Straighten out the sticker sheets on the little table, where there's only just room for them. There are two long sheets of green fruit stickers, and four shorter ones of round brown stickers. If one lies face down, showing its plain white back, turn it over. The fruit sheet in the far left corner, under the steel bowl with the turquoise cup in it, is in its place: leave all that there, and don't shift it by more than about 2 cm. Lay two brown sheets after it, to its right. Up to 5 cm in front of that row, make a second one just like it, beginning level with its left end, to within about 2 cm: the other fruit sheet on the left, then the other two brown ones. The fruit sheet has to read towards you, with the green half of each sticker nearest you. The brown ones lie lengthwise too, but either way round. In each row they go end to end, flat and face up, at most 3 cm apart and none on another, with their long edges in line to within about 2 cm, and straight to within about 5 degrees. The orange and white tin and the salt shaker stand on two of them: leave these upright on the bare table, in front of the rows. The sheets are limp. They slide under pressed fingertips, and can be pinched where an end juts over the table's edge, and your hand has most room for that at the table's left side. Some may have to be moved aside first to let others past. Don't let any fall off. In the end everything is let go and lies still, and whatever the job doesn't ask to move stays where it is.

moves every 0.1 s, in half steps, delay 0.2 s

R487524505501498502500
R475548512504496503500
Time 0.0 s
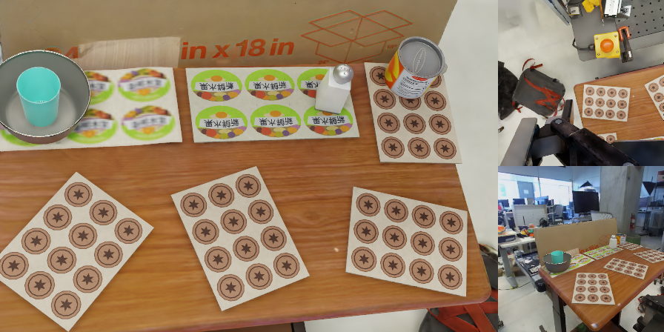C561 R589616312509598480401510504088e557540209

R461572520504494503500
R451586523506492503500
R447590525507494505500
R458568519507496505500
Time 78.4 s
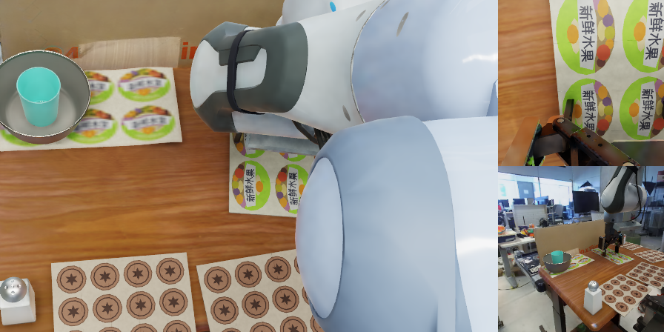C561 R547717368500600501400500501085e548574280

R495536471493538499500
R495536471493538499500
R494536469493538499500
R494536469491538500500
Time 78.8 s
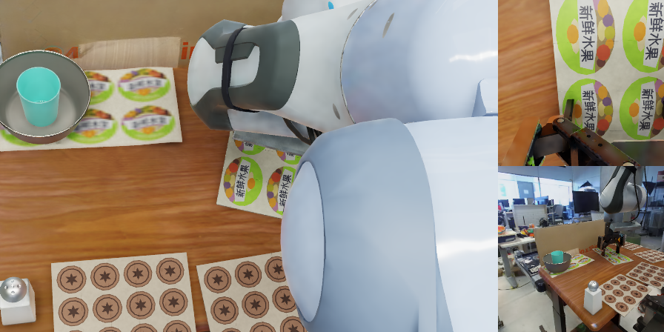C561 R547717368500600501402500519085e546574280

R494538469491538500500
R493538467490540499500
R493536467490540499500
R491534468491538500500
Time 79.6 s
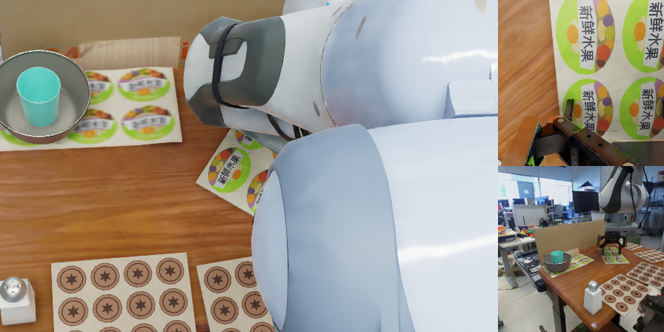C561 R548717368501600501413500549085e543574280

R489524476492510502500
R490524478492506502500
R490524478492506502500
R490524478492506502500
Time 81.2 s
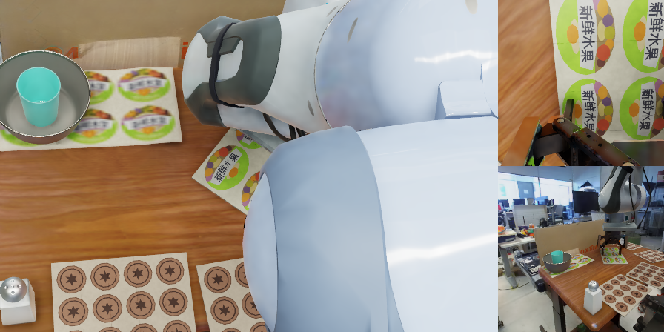C561 R547717367501600501416500554085e542574280

R479520443491528500500
R475520438492530502500
R474520437494532501500
R473520435494532501500
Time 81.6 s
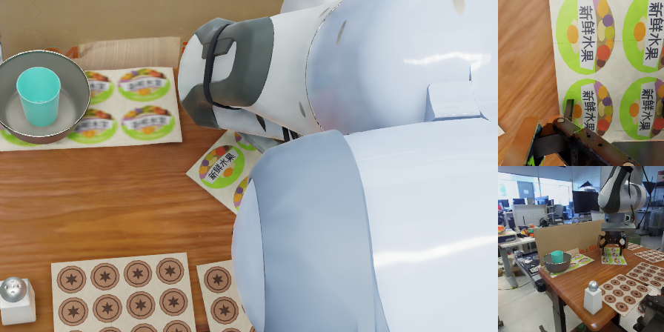C561 R547717366501600500422500562085e541573279

R472518438494534501500
R472518438494534501500
R472518442494532501500
R476518449494524501500
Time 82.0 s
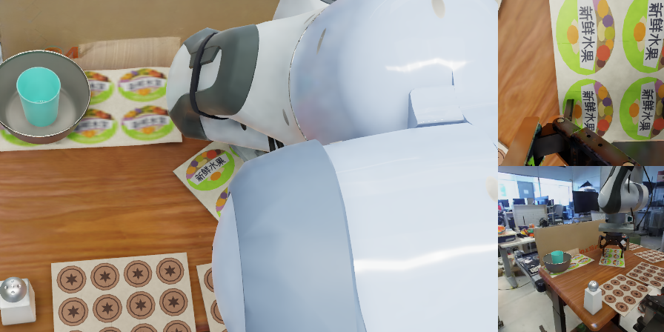C561 R544717362501600500432500574085e538571277

R479516454496520500500
R480514461496518500500
R485514465496514500500
R487514468496508500500
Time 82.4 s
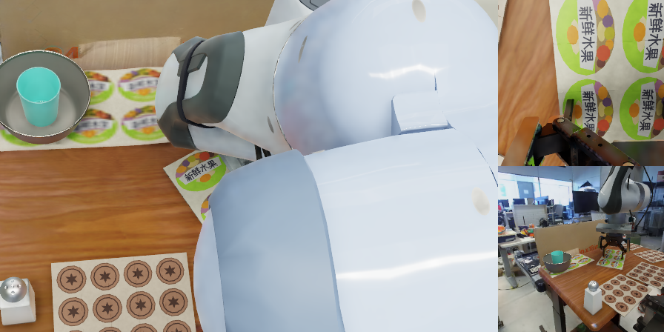C561 R542717359501600500442500581085e537570276

R491516475
R494516481497500502500
R495518487
R497520490498500501500
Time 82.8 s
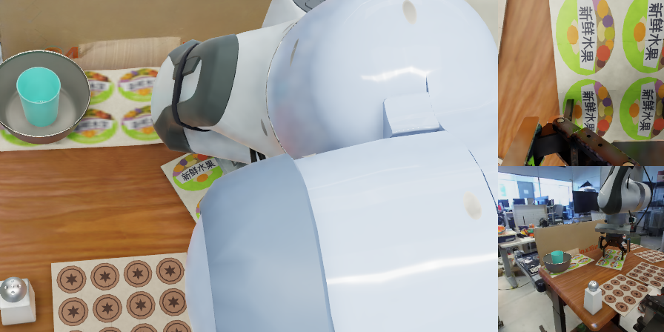C561 R542717358501600500445500583085e536570275

R497520490
R497520490
R497520490
R497520490
R497520490
R497520490
R497520490
R497520490
R497520490
R497520490
R497520490
R497520490
R497520490
R492520482497502502500
R484518472496504505500
R481518467495508503500
R479516462495510503500
R475518455494516501500
R472518449494518501500
R471516448496524500500
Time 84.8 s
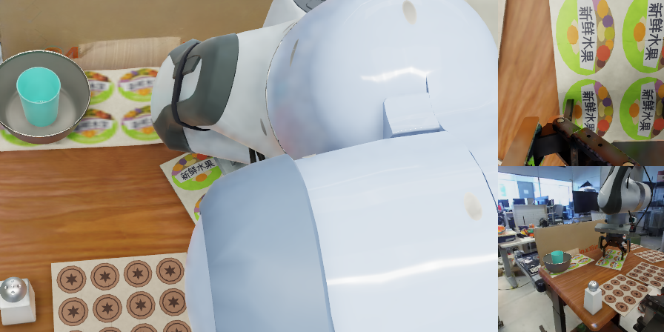C561 R541717358500600500447500585085e536570275

R470514446496528500500
R468514442496532500500
R470514441496534500500
R468514442496534500500
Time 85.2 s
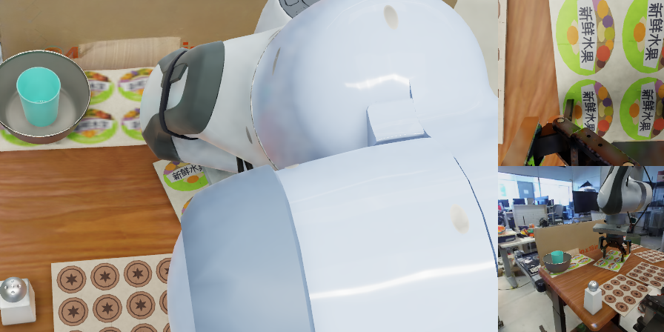C561 R539717355501600500457500590085e534569274

R463514443494534501500
R458514445497532502500
R453512448497528502500
R449512453497522502500
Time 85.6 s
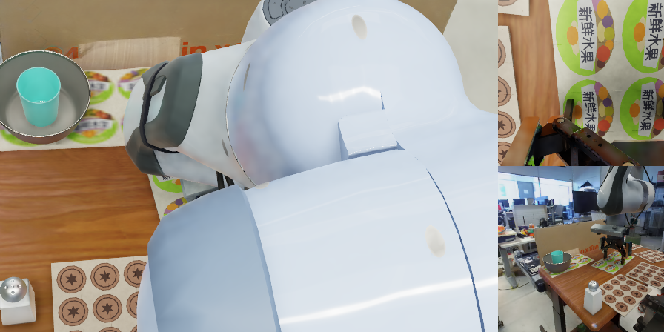C561 R536717351501600500473500596085e531568271

R445512460497518502500
R444512465497512502500
R443510468497508502500
R441510469497506502500
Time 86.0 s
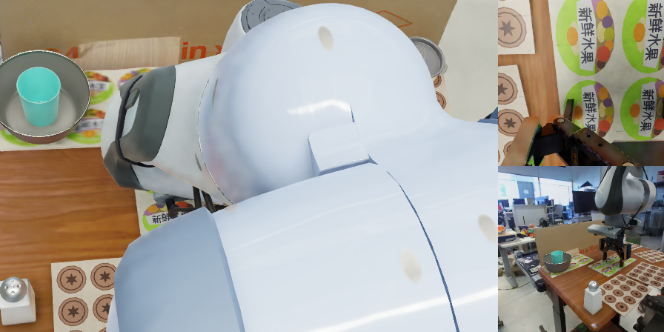C561 R530717348501600500483500599085e528567269

R440510470
R439512472
R500500500500500500500
R500500500
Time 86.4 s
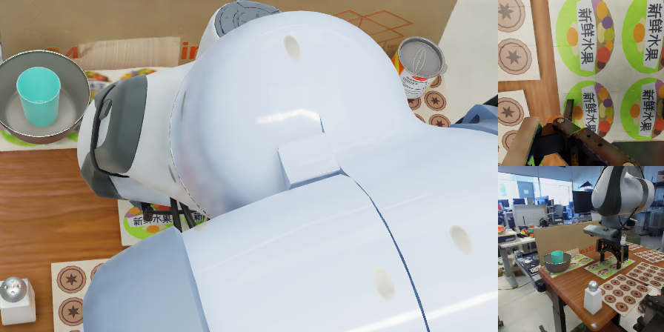C561 R526717346501600500484500599085e526567268

R505500502
R507500501
R502508495
R498514488
R490514487500502500500
R485514485
R478514485
R468514484
R456516483497504499500
R444516481
R436516481
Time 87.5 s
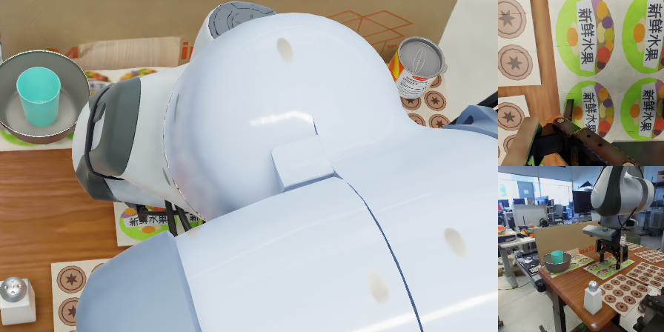C561 R525717346501600500485500599085e525567268

R436518483
R440518483
R442518487
R442518487
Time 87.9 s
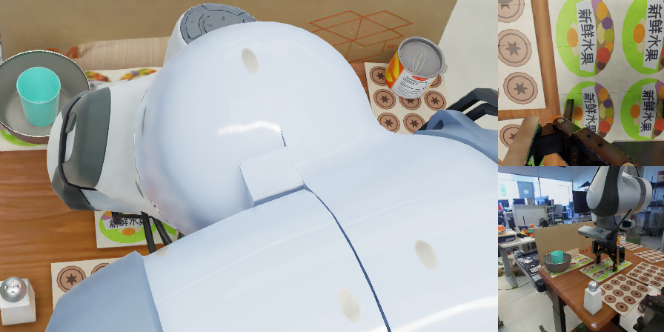C561 R519717345501600500486500599085e523567266

R441520489
R441520489
R440520490
R440520490
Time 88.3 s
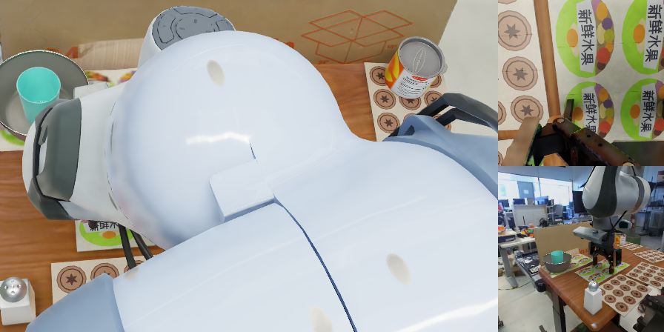C561 R513717343501600500486500599085e521567265

R438520491
R437520489
R437520489495502498500
R434520489495502498500
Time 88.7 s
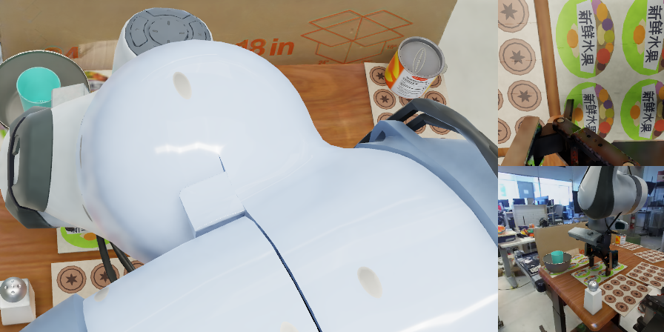C561 R508717342501600501486499599085e519567264

R435520490
R445520492
R452520492
R458520494
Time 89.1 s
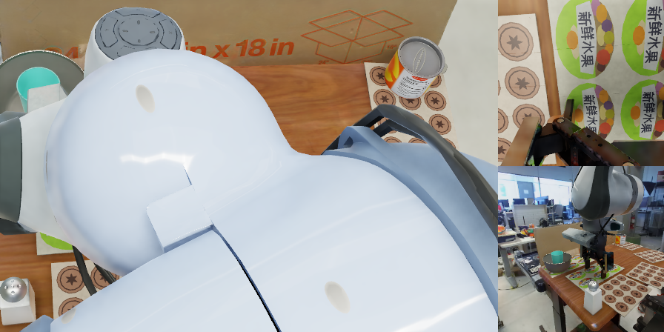C561 R502717341501600500486500599085e517567263

R459520493
R459520493
R457520492
R457520492
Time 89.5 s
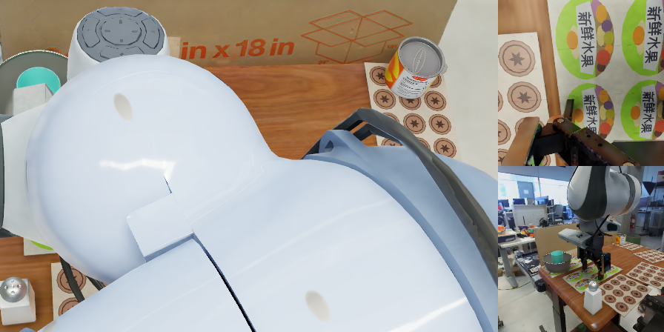C561 R499717341501600500486500599085e515568262

R462520494
R468520492
R474520494
R476520495
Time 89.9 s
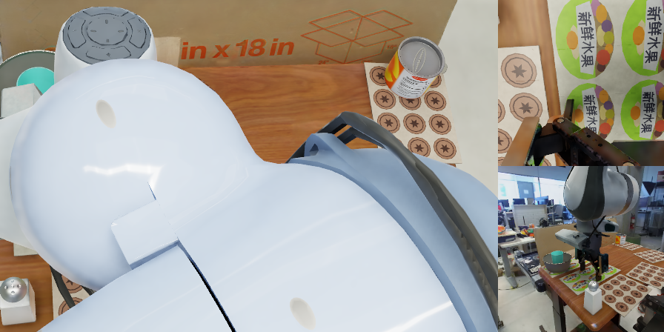C561 R496717340501600500486500599085e514568262

R476520495
R476520495
R476520495
R476520495
R476520495
R476520495
R476520495
R476520495
R476520495
R476520495
R476512498497500499500
R474506503500500500500
R471506502
R466506501
R462506501
R457506501498502501500
R463506503
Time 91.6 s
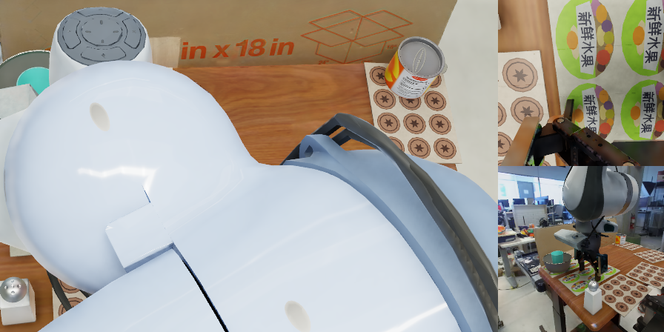C561 R495717340501600500486500599085e514568262

R466506505
R468506504
R470506503
R470506503
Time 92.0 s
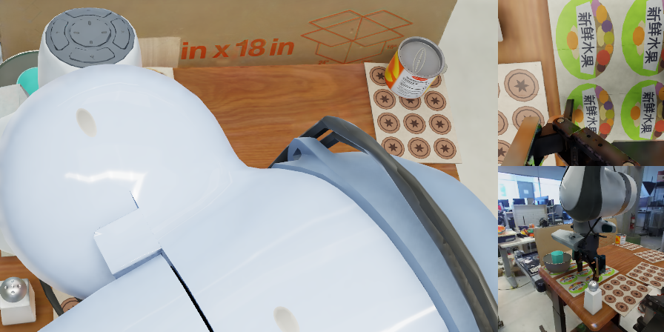C561 R493717340500600501486499599085e513568261

R479508503
R486510503
R490510503
R497512504
R496512505
R496512505
R496512505
R496512505
R496512505
R496512505
R496512505
R496512505
R496512505
R496512505
R496512505
R496512505
R496512505
R496490505
R496468505
R508454498499500498500
R521442493
R543432478500496500500
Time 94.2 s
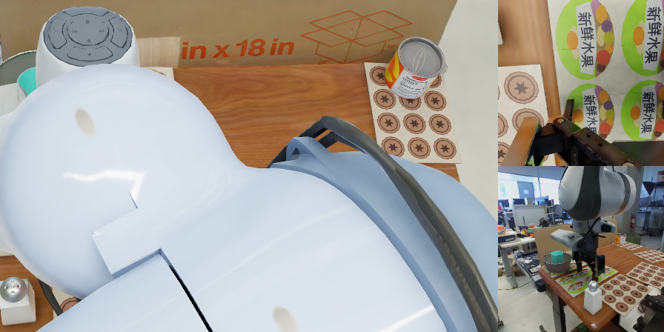C561 R493717340500600501487500599085e513568261

R562430463498494501500
R571430451498492501500
R578438447499490503500
R582448445499490503500
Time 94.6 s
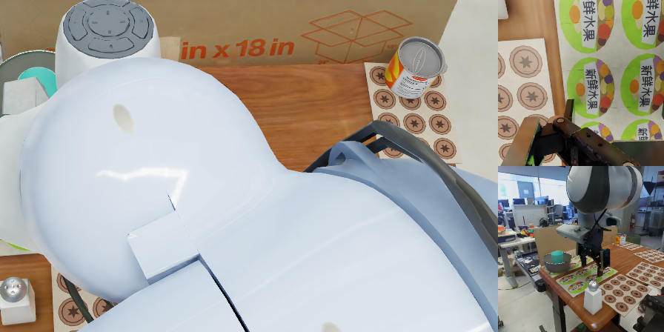C561 R499712340502600501486499599085e516564259

R584454446500488504500
R563462458502490503500
R564466459503490505500
R567470460503490505500
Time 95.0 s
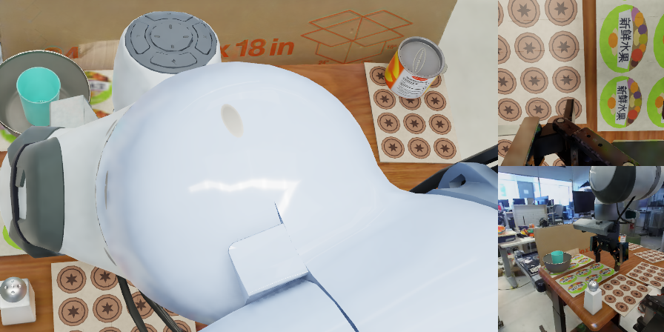C561 R514708332503600499483502599085e524558255

R577472457505488504500
R564474467505490504500
R564478467505490504500
R566482466505490504500
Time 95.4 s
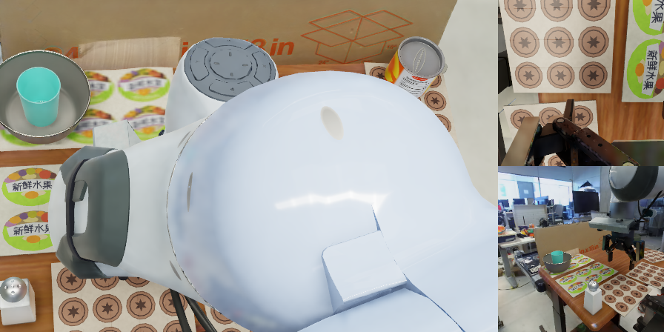C561 R523708327502600498481502598085e528555254

R575486463505488504500
R559486470505490504500
R553492473505490504500
R545498477505492504500
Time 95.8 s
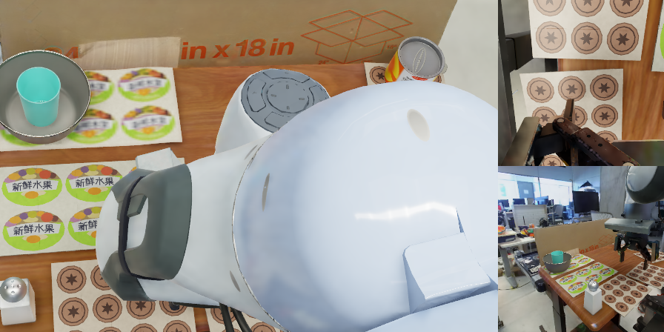C561 R534709322503600498478502597085e533553253

R538502479505492504500
R531504482506494506500
R524502489506494506500
R513498495505496504500
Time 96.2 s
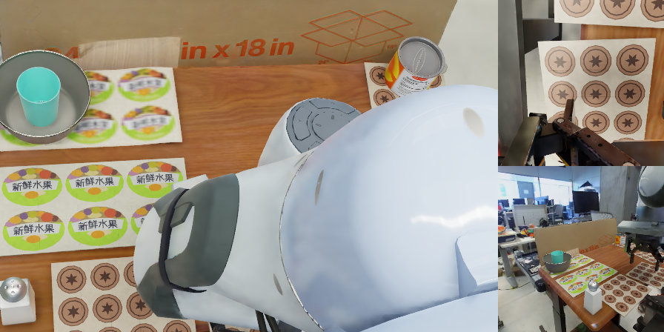C561 R543711318503600498475503597085e536552254

R509500500505496504500
R504502503505496504500
R504506503505496504500
R506508503505496502500
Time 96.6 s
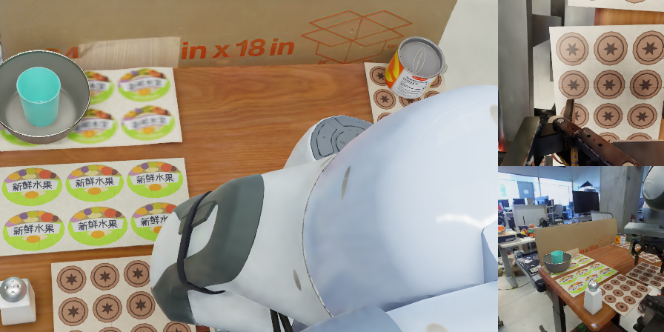C561 R546713316502600498474502596085e538553255

R508510502
R508510502
R505506504
R503500505
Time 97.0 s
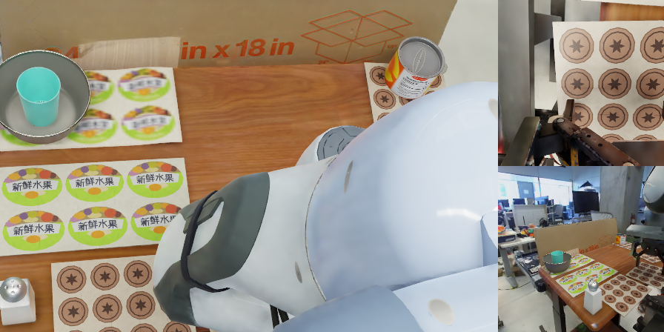C561 R547715315501600498473502596085e539553257

R500496509
R499492510
R497492511
R496492509
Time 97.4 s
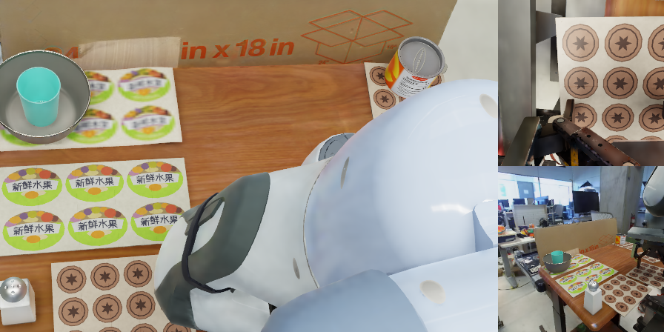C561 R548716314502600498473502596085e539554258

R498492508
R498494505
R499494503
R498494501
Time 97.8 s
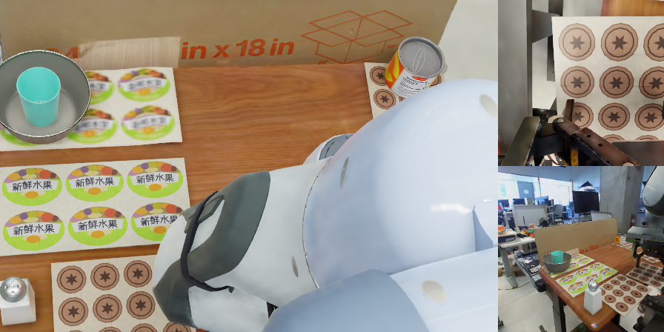C561 R548716315501600500472501596085e539554258

R497494499
R496494500
R497496499
R499496498
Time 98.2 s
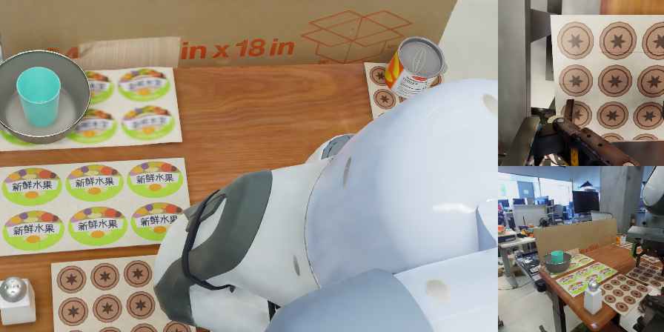C561 R548715316501600500472500596085e539554258

R498498497
R500500496
R500500496
R500500496
hold
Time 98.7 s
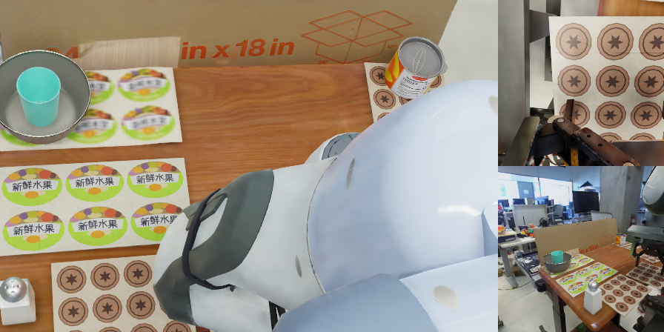C561 R548715316501600501472500596085e539554258

hold
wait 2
R496508500498506501500
R494514501496512500500
R497518504497510499500
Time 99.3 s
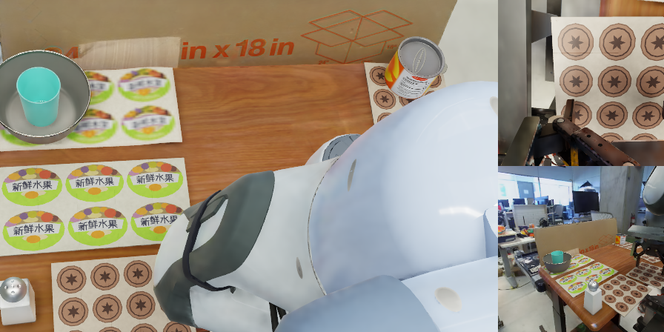C561 R548715316501600501472500596085e539554258

R502520508499506498500
R503522510
R506524510
R507526512498506497500
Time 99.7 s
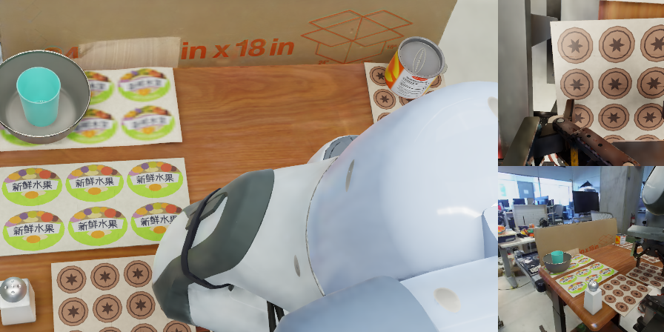C561 R547715315500600500475500597085e539554258

R506528515498508497500
R507528521497510495500
R507526526497512495500
R508524530497512495500
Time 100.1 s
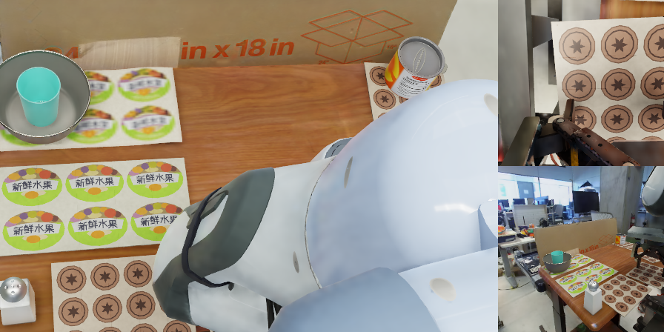C561 R548716315500600500476500597085e539554259

R509520532497514495500
R507518537498514497500
R506518540498516497500
R505518545497514495500
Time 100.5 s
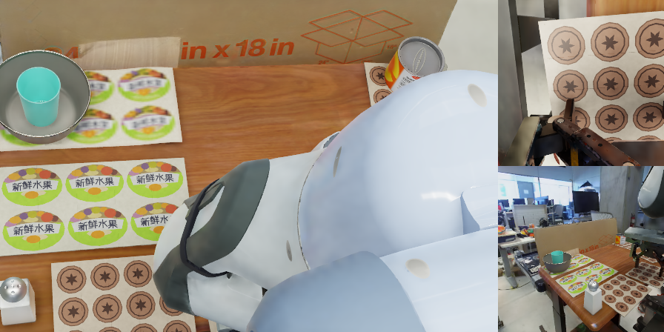C561 R548717317501600500481500598085e538556260

R506518547495512496500
R505518550494508494500
R506518552496506493500
R506520552496506493500
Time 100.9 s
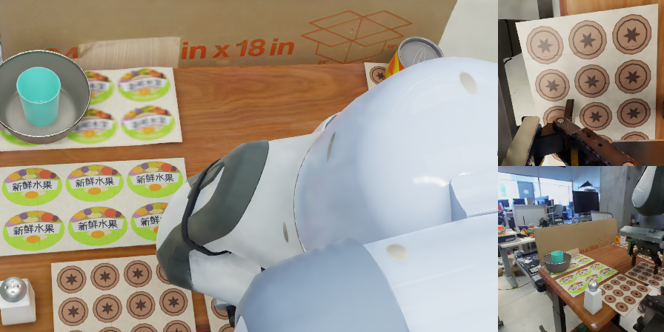C561 R548717322500600500487500599085e538557262

R506520552496506493500
R505520550496504493500
R508520551496504493500
R508520551496502493500
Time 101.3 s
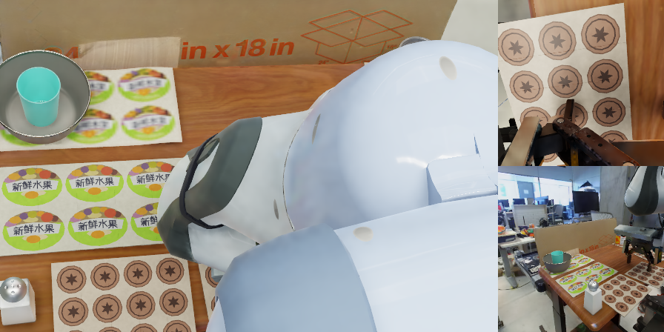C561 R548717328500600500489500599085e536559264

R508520551496502493500
R510520551496502493500
R510520551496502493500
R512520550495500491500
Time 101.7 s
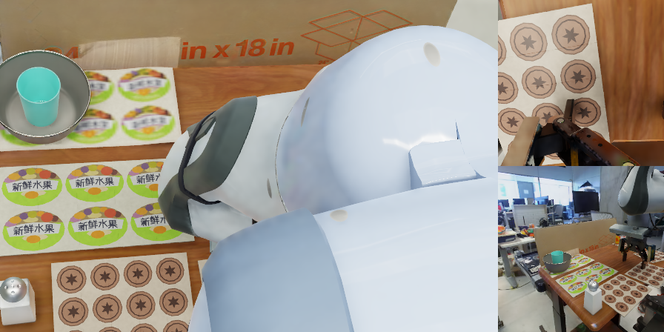C561 R547717334500600500490500600085e535561266

R513520552495500491500
R513520552496500493500
R513520552496498493500
R512520550496498493500
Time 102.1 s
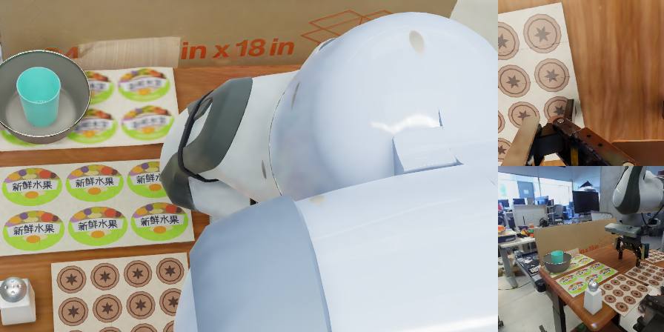C561 R547717340500600500490500600085e534563268

R512520550496498493500
R512522550496498493500
R511522549495498491500
R509522550495498491500
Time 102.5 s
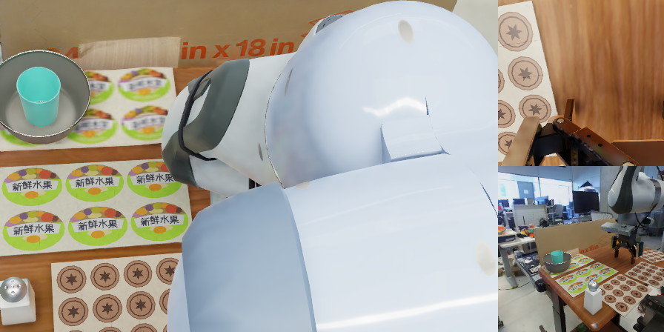C561 R547717346500600500489500599085e534565270

R508522551495498491500
R508522551496498493500
R508524551496498493500
R507524549496498493500
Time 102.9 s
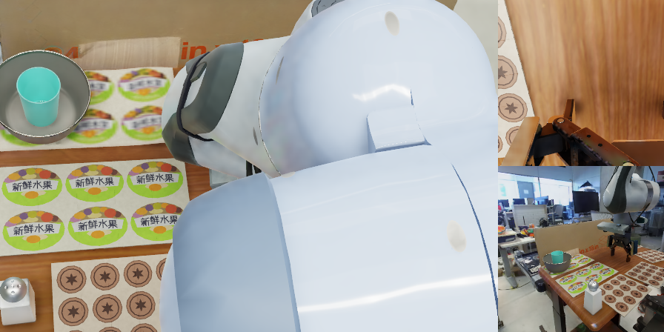C561 R546716352501600500488500599085e533568272

R504524548494498494500
R502524549494498494500
R500524550496498493500
R500526550496498493500
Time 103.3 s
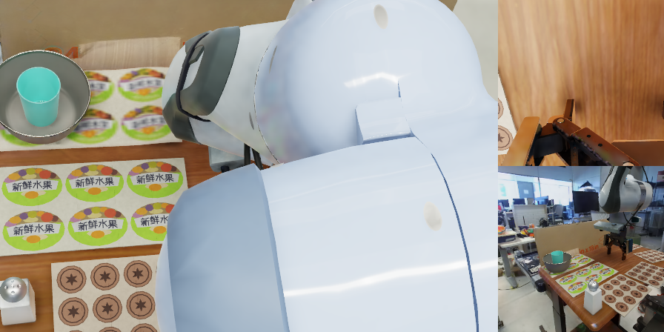C561 R546716358500600500487500599085e533570275

R500526548496498493500
R500526548496498493500
R500526548496500493500
R499526547494500494500
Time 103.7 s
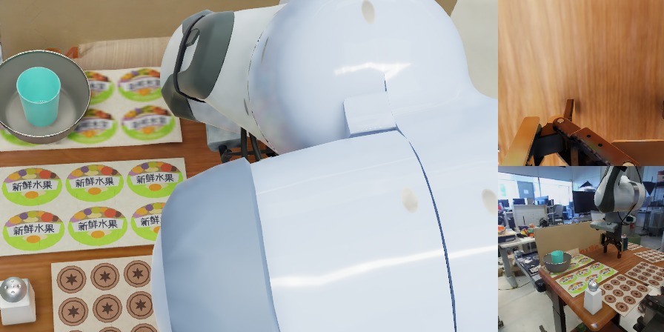C561 R545716364500600501485499599085e532573277

R497528548494500494500
R497528548496500493500
R495528549496500493500
R494530547496500493500
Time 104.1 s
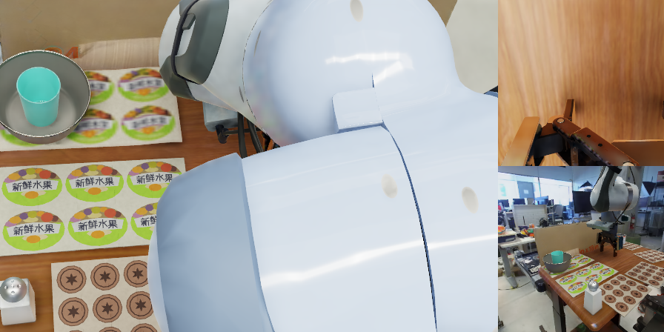C561 R543716370500600500485500599085e532576279

R494528547496500493500
R495530544496500493500
R496530541496500493500
R497530536494500494500
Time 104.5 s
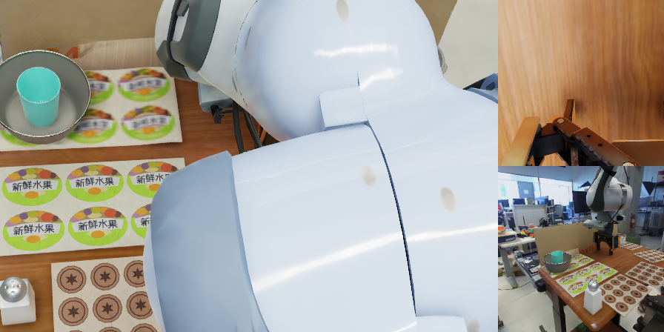C561 R542716377500600501485499599085e532580281

R497530531494500494500
R498528529496500493500
R500528521496500493500
R501528513496500493500
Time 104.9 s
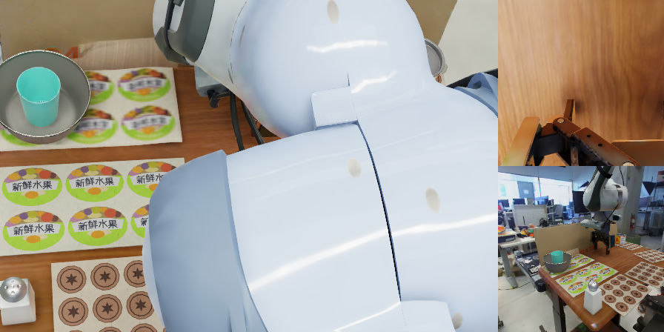C561 R541716380500600501484500599085e532583283

R502528508496500493500
R497530504495500496500
R491532500496498497500
R491530500
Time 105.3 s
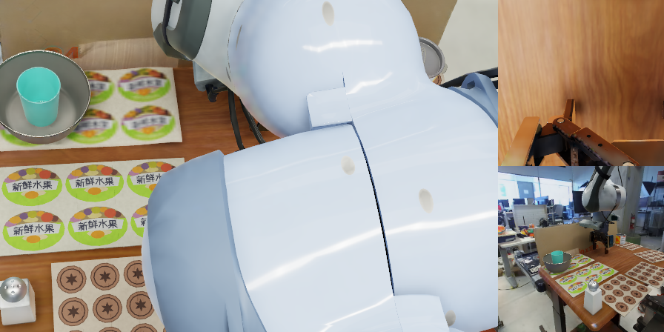C561 R540716382501600501484499599085e532584284

R494530501
R499528503
R502526503
R502526503
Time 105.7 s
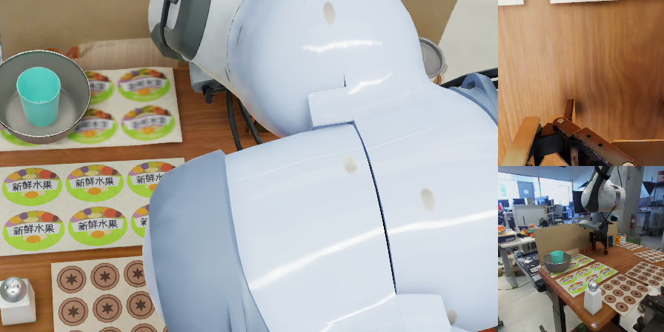C561 R539717382500600500484500599085e532584284

R502526503
R502524503
R502520503
R502520503
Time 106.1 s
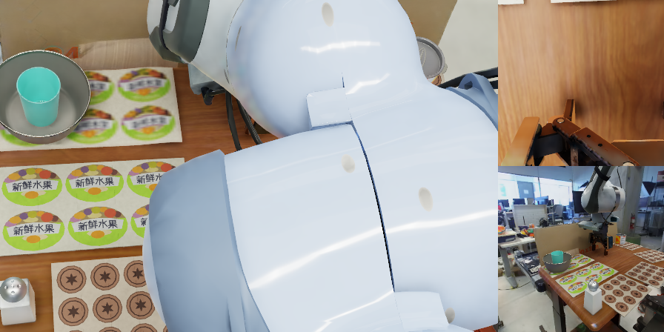C561 R539718382501600500483500598085e532585284

R503520501
R502520499
R503520496
R503520496
